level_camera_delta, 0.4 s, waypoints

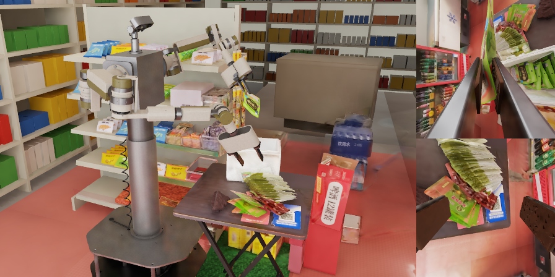R 186 648 1511, 48 83 28, 86 -39 -34, 84. L 199 445 1896, 43 69 -59, -72 65 24, 10. Camera 909, 0 34 94, 100 0 0

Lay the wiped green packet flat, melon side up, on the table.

R498496501501500499499 L499500500499497502495
